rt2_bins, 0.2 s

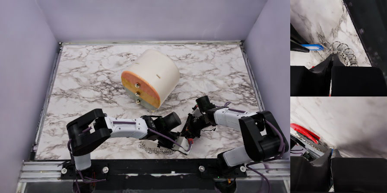R 153 -131 15, -2 61 -79, -39 -74 -55, 3. L 101 -90 30, -21 -60 -77, -89 45 -11, 3. Camera -164 38 965, 49 0 -87, -1 -100 0

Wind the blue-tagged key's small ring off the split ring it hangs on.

0 128 128 128 128 128 128 255 128 128 128 128 128 128 255
